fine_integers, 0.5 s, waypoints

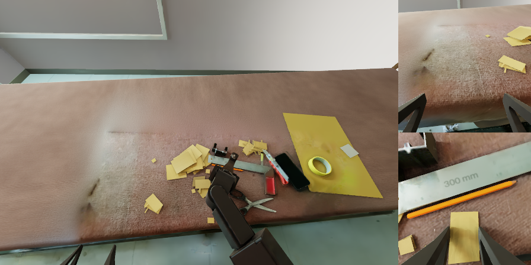R 620 -140 13, 37 -21 -90, -50 -87 -1, 36. L 376 291 76, 94 -1 -35, -2 -100 -3, 99. Camera 426 -17 658, 55 -2 -84, -1 -100 1
62050,-13955,1347,28600,-7713,6482,3635,37635,29093,7587,-25698,501,-17786,9908

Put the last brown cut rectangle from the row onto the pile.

61343,-12766,3121,28643,-7664,6381,3184,37647,29086,7577,-25634,519,-17858,9908
